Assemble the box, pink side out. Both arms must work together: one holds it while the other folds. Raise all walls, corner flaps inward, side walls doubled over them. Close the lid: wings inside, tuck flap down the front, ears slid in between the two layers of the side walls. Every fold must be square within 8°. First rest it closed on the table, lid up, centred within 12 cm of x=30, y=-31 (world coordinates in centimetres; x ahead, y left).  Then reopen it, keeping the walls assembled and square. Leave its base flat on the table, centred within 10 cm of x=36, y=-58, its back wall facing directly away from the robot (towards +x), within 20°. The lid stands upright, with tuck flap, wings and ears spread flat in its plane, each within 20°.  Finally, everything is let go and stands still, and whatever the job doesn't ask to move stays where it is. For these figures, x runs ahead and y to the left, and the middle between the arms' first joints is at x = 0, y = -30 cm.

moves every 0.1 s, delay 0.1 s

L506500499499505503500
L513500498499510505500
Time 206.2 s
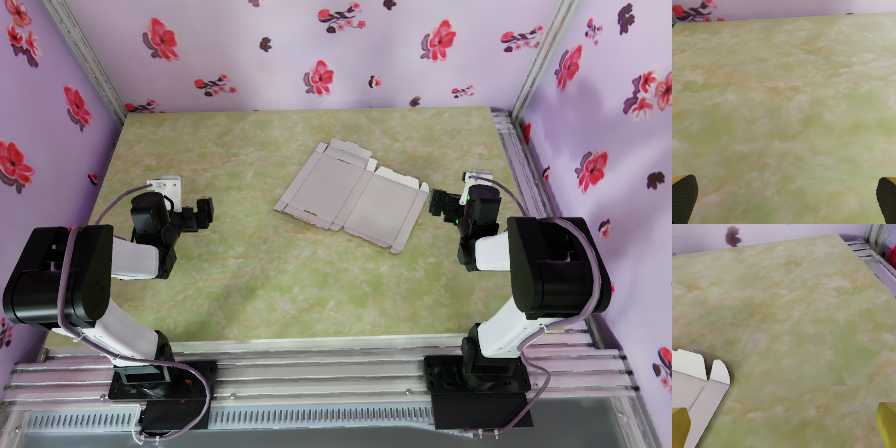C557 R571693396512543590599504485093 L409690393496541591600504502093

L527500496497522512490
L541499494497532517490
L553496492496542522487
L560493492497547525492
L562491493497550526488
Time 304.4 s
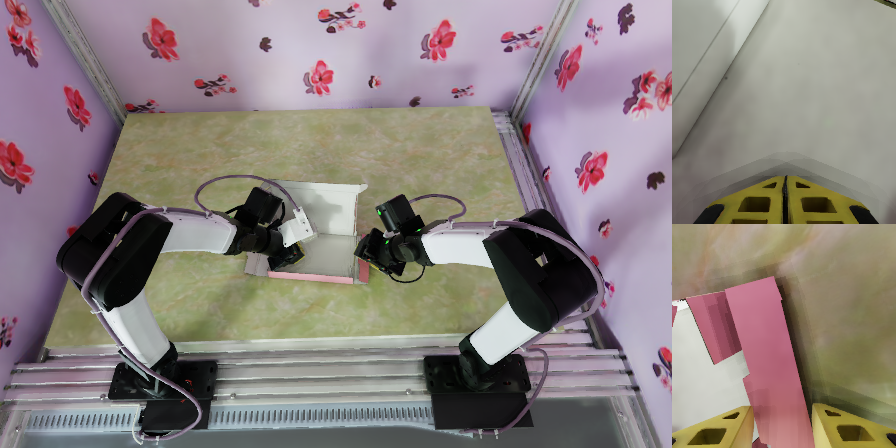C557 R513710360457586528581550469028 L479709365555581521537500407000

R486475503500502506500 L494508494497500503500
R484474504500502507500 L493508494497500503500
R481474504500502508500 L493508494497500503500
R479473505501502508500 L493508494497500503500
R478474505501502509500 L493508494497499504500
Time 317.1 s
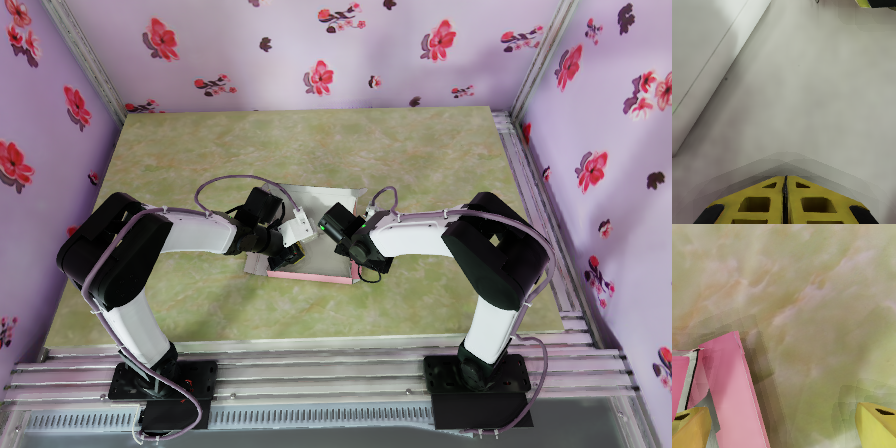C557 R515710365511588546592508462072 L479709366555581522537500407000

L494508493496500503500
R500499502 L493508493496500503500
L493508493496500503500
L493508494497500504500
L493508494497499504500
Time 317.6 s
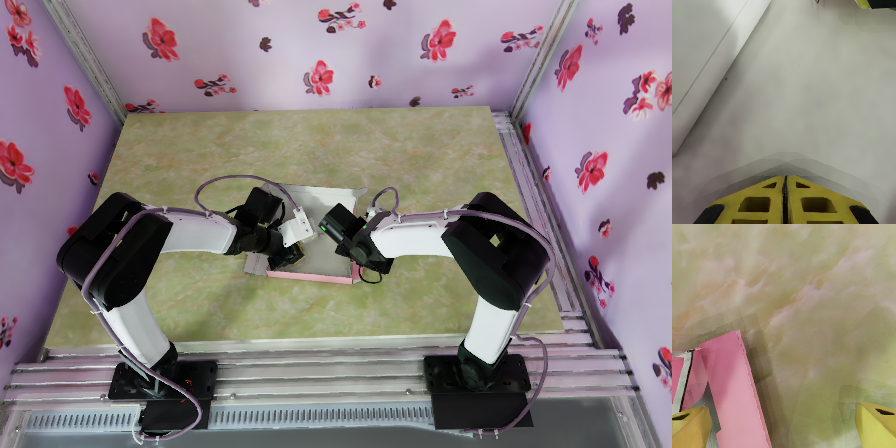C557 R515710366511588546592509462072 L479709366555581522537500407000

L493508494497499504500
L493508494496500503500
L493508493496500503500
R499500500 L494508493497500503500
R497499499500500498500 L493508494497499504500
R492499499500500497495 L493508494497499504500
R486498499499500497495 L493508494497500503500
R483498502499500497500 L493508493496500503500
R484502503498501496500 L494508493496500503500
R492509504496502495500 L493508494497500503500
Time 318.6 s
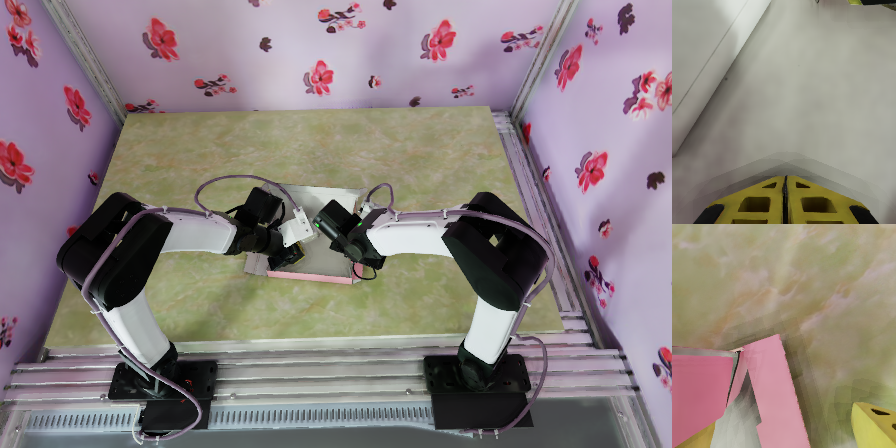C557 R510707368508586550592512464068 L479709366555581522537500407000

R499513505495502494500 L493508494497499504500
R502512505496502495500 L493508494497499504500
R501511503496500496500 L493508494497500504500
R503510501496500496500 L493508493496500503500
R505510500496500496500 L494508493496500503500
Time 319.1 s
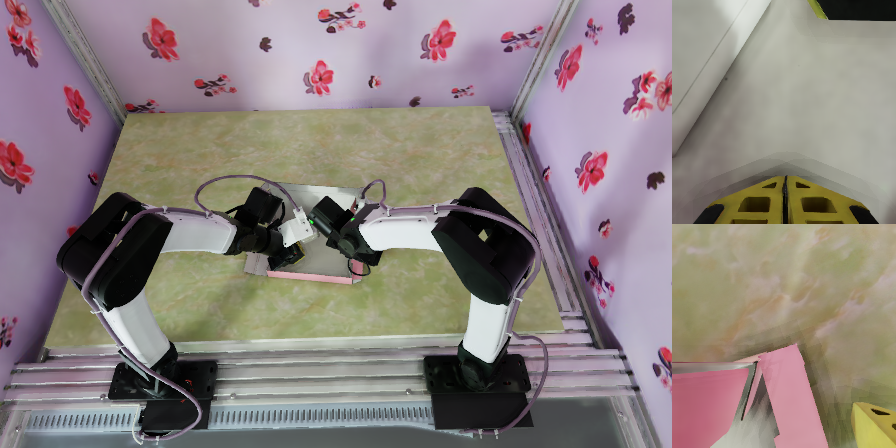C557 R509707370511587549592510462068 L479709366555581522537500407000

R507510498496500497500 L493508493496500503500
R510510496496499497500 L493508494497499504500
R512510494496499497500 L493508494497499504500
R512509493497499498500 L493508494497499504500
R507504496 L493508493496500503500
